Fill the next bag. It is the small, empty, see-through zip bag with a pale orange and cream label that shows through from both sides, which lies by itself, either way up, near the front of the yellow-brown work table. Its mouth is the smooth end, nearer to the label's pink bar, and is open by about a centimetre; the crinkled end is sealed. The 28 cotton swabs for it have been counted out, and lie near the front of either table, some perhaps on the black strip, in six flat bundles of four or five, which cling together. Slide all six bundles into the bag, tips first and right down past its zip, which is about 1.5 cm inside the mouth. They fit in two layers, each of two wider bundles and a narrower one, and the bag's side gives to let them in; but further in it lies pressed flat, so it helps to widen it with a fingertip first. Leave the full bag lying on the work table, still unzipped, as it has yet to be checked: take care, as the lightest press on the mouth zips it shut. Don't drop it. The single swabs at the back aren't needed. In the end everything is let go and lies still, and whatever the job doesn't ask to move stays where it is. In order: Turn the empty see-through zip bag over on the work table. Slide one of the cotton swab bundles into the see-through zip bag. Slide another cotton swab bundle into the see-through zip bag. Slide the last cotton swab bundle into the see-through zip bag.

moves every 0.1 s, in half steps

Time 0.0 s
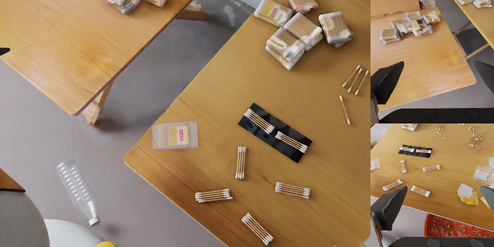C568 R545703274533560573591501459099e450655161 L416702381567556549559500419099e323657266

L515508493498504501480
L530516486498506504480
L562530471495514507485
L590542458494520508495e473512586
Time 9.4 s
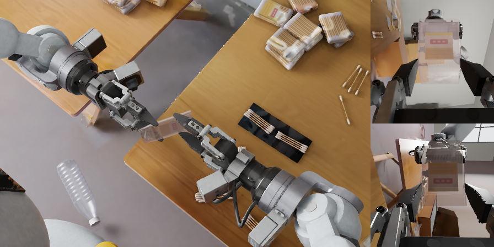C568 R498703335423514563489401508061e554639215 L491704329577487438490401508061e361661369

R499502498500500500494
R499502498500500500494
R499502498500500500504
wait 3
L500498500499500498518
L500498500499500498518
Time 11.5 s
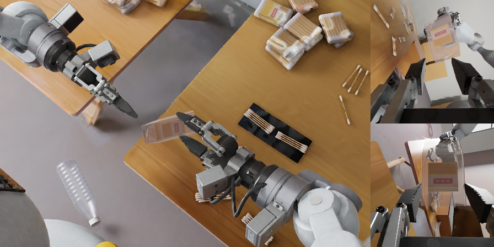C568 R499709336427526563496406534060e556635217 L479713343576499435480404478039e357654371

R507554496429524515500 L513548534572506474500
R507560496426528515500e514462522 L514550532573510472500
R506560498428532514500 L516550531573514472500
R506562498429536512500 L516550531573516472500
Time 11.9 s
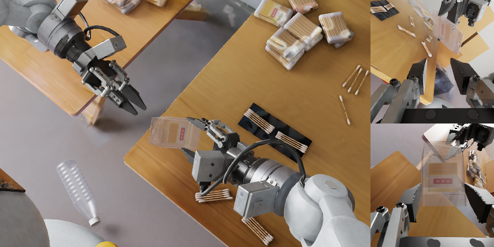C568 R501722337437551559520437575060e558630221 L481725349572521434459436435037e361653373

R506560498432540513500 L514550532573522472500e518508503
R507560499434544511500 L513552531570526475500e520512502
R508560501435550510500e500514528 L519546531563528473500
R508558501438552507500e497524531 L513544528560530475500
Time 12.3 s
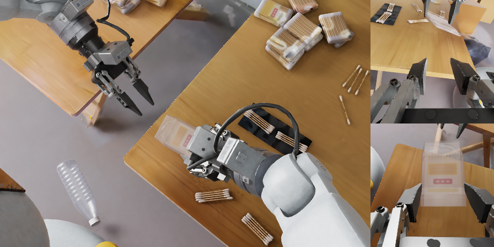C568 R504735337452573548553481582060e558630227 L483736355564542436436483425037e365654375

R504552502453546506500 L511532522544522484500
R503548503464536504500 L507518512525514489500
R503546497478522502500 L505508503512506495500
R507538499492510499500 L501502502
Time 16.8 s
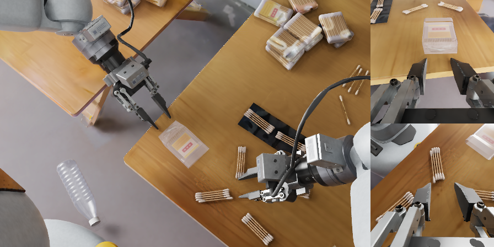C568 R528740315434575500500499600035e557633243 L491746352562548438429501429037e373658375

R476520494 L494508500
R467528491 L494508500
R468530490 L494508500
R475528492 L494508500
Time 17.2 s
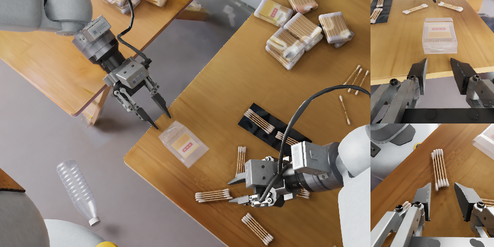C568 R523745314434575501500499600035e557635243 L491746352562548438429501429037e373658375

R485520497 L494508500
R489514499 L494508500
R496508501 L494508500
R497506500 L494508500
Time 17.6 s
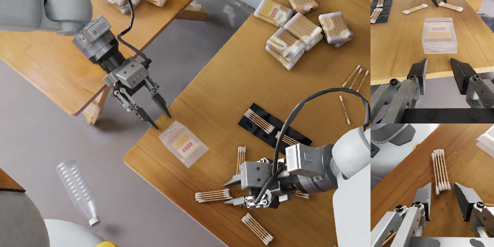C568 R522746314434575501500499600034e557636243 L491746352562548438429501429037e373658375

R497504500 L494508500
R497504500 L494508500
R499506498 L494508500
R499506498 L494508500
R499504498 L494508500
R497504497 L494508500
R497504497 L494508500
R499504498 L494508500
R499504498 L494508500
R497504497 L494508500
R499504498 L494508500
R499504498499502498475 L494508500
R497502497499502498475 L494508500
R498502494497500500483 L494508500
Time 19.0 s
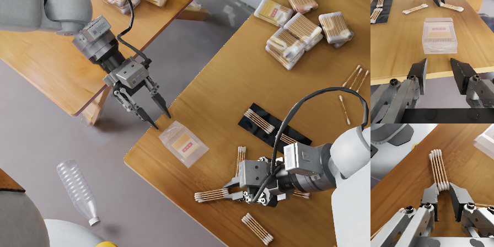C568 R521746314434575501501499600019e557636243 L491746352562548438429501429037e373658375

R502502493497498500491 L494508500
R500502494499498498491 L494508500
R502502496500500500491 L494508500
L494508500
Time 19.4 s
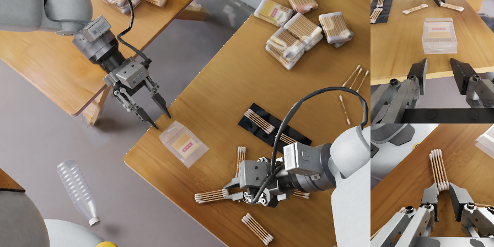C568 R521746314434575501500499600019e557636243 L491746352562548438429501429037e373658375

L494508500
L494508500
L494508500
L494508500
L494508500
L494508500
L494508500
L494508500
L494508500
L494508500
R500490497 L497506497
R500480497 L499504496
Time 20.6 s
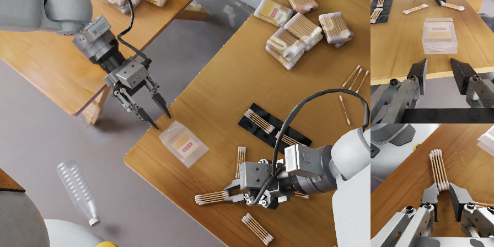C568 R522746312434575500501501600019e557635241 L491746352562548438429501429037e373658374

R500466503499512498490 L502502490
R497454513502524499490 L505500488
R496462511504544499490 L507500484
R495476512505558496490 L509498482
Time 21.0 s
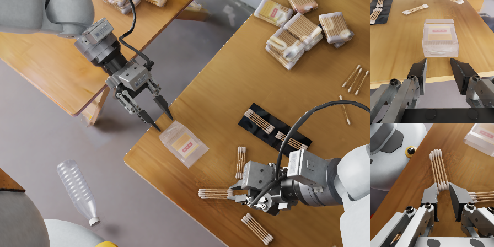C568 R524742312439578516526501596019e558631229 L492746350562549439430501429037e374659374

R491484505503566497490 L507500486
R485482504503568500490e481494388 L505500491
R484488506502560499490e478500406 L503500495
R482490513502554499490
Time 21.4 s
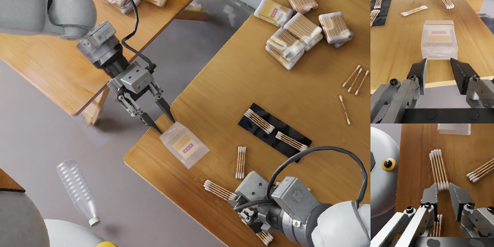C568 R524742312456580541568500573019e555629209 L493746349562549438429500429037e374659374

R475498523503536500490
R474508525504518502490
R481508527504506502490
R485504523
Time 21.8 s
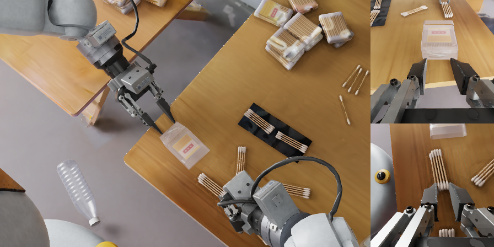C568 R520745314461579547577500564019e554630207 L493746349562549438429500429037e374659374

R495498519
R500494516
R502492514
R500492513
R500492513
R500490513
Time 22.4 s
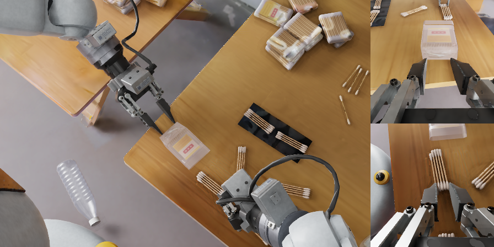C568 R520746315461579547577500564019e555631208 L493746349562549438429500429037e374659374

R501492510
R501494507
R500496506
R498496504
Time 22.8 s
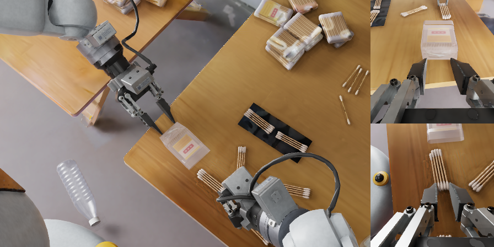C568 R520745316461579547577500564019e555631208 L493746349562549438429500429037e374659374

R500498503
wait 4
R497500500500504500506
R496500501500506500500
R490500501498510501500
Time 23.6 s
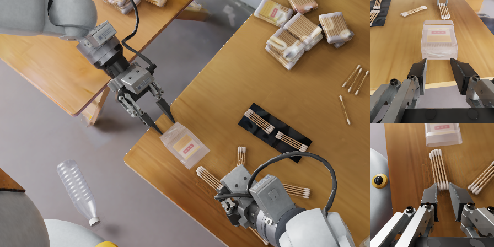C568 R520745317463579549579500561019e555631208 L493746349562549438429500429037e374659374

R490500503498514501500
R484500509500508500500
R479502512
R477502516
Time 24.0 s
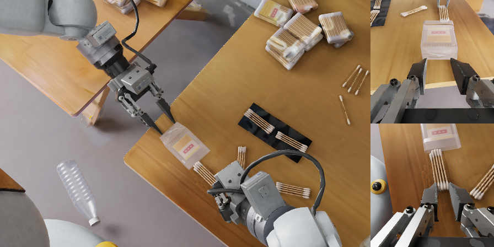C568 R517745319465579551582500557019e554632209 L493746349562549438429500429037e374659374

R476502518
R476502518
R476502518
R474502516
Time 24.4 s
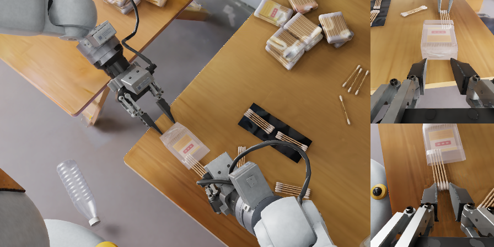C568 R513745323465579550582500557019e555634212 L493746349562549438429500429037e374659374

R473502515
R470500517501498502500
R473500518
R482502513
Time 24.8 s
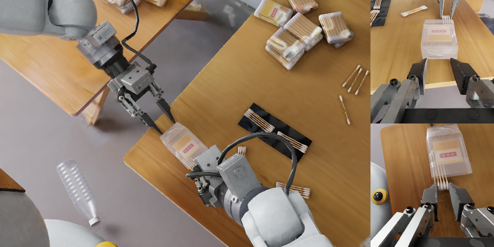C568 R508745327465579551582500558019e555636215 L493746349562549438429500429037e374659374

R485500510e495516504
R493502504499498498514e496514498
R494500500500498500508
R497500500500500500505
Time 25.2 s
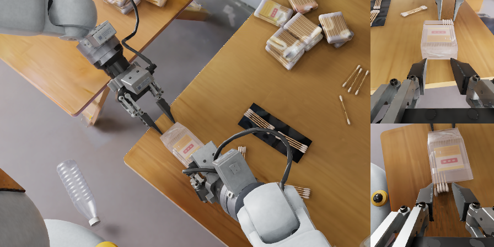C568 R507745328465579550582500558028e554638215 L493746349562549438429500429037e374659374

R497502497
hold
hold
R502502496509496508500
R503502495517494514500
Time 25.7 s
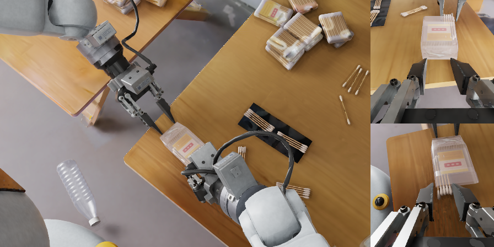C568 R505744329460574554580500560028e554639215 L493746349562549438429500429037e374659374

R518512485526492522500
R520512483539488530500
R530520477538490533500
R529522481537490534500
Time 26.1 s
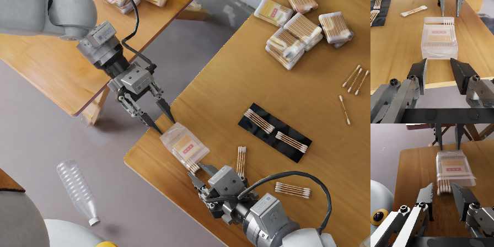C568 R506743326439544566574500568028e551645213 L493746349562549438429500429037e374659374

R527522488528492524478
R531526490519496516478e469566516
R522514498509498508486e474546501
R518512503
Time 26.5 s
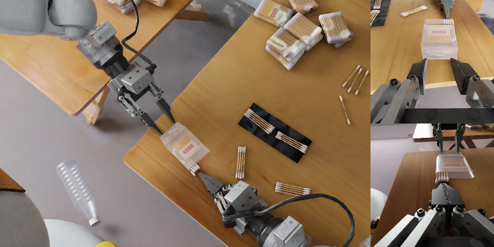C568 R510746325433529568571500570002e547655217 L493746349562549438429500429037e374659374

R511502504
hold
R500502500498500501505
R500502500498500501505
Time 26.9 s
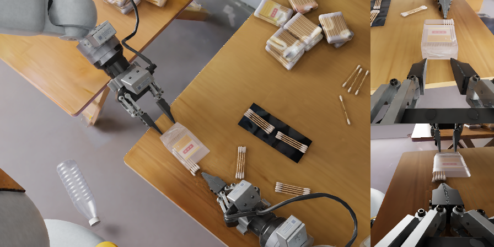C568 R510746325433529568571500570001e547656217 L493746349562549438429500429037e374659374

hold
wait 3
R495500504500502500500
R491500508500504500500
R479500512
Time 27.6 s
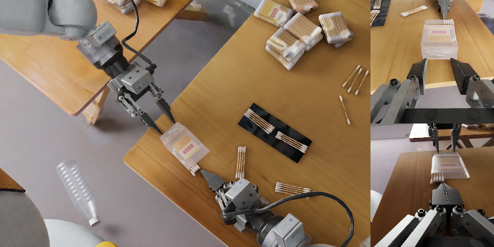C568 R509746326434529569573500569001e546656217 L493746349562549438429500429037e374659374

R474498516500502500500e487516488
R472498523e484522490
R474496525
R475496523
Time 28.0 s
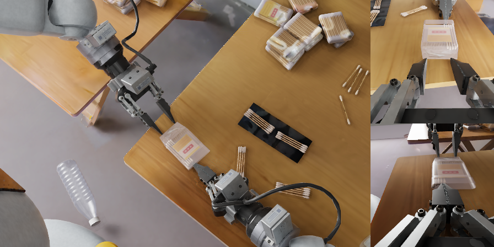C568 R505746331435530570573500568001e544659216 L493746349562549438429500429037e374659374

R476498521
R479500515
R485500510e488516495
R493500504e489514491
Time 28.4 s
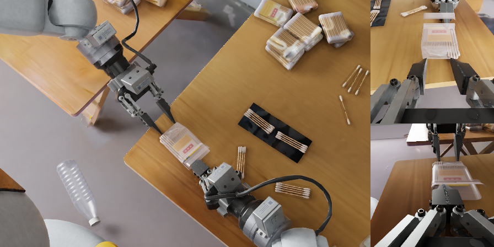C568 R502746334435530570573500568001e543661217 L493746349562549438429500429037e374659374

R496498501
R494500500
R494500500
R494500500
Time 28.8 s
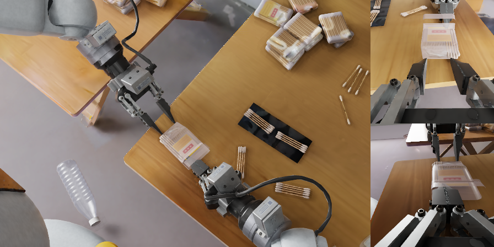C568 R502746334435530570573500568001e543662216 L493746349562549438429500429037e374659374

R494500500
R494500500
R496500501
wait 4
R503498495
R509496489
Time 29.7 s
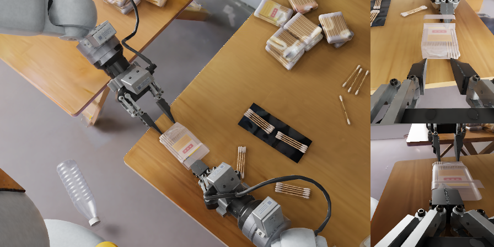C568 R502746333435530570573500568001e543661216 L493746349562549438429500429037e374659374

R525494474
R542494462
R555486457499504498533e498484454
R555474459497506497533e496478446
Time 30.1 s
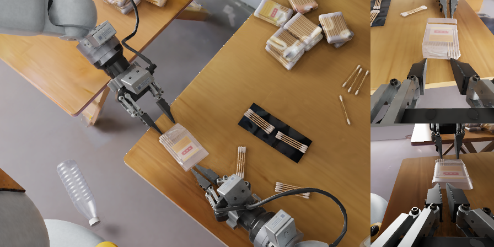C568 R507743326435530570573501568019e543658210 L493746349562549438429500429037e374659374

R552468469494518492523
R546468477491528489507
R536480480485536489500
R530490486483544489500
